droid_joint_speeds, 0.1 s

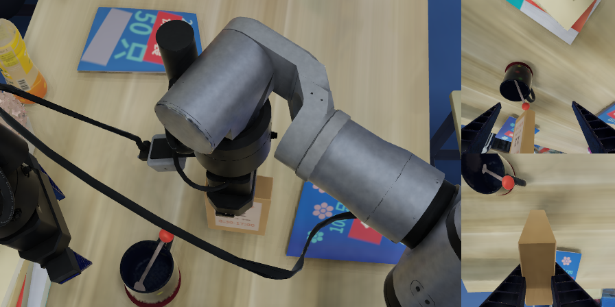R joints -88 -15 59 -62 -69 96 -118, 420 15 180, 1 0 -100, 100 0 1, 30. L joints -46 82 -42 -122 83 72 -88, 334 232 186, 10 -14 -99, 82 57 0, 103. Camera 136 -10 884, 44 6 -90, 14 -99 0

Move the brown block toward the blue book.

[0.06, 0.03, 0.05, 0.06, 0.05, -0.09, -0.03, 1.00, 0.00, 0.00, 0.00, 0.00, 0.00, 0.00, 0.00, 0.00]
